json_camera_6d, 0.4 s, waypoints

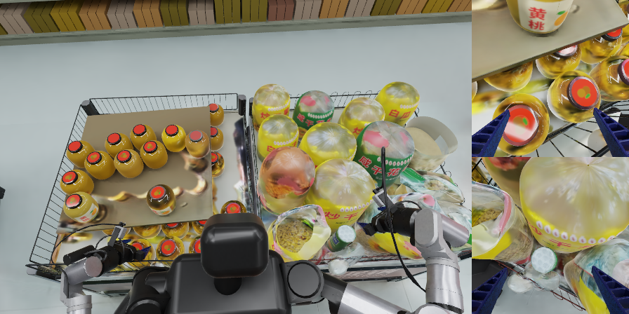R 493 218 1033, -26 5 96, 85 -46 25, 103. L -406 365 1175, 37 -8 93, 92 17 -35, 103. Camera 1408, -2 -53 -85
{"right": {"position": [0.493, 0.218, 1.033], "rotation": [-0.459, -0.885, -0.082, 0.850, -0.464, 0.250], "gripper": 0.103}, "left": {"position": [-0.406, 0.365, 1.175], "rotation": [0.129, -0.982, -0.137, 0.921, 0.169, -0.351], "gripper": 0.103}}

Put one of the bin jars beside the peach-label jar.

{"right": {"position": [0.493, 0.218, 1.033], "rotation": [-0.459, -0.885, -0.082, 0.850, -0.464, 0.250], "gripper": 0.103}, "left": {"position": [-0.409, 0.389, 1.205], "rotation": [0.064, -0.981, 0.183, 0.964, 0.013, -0.265], "gripper": 0.103}}
